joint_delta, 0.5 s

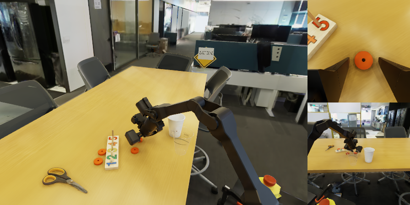R joints -6 131 99 -24 0 0, 564 -63 19, 56 -7 -83, -12 -99 0, 58. Camera 35 457 559, 59 -69 -42, -75 -66 3

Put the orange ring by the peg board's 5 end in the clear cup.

R500502499505500500482
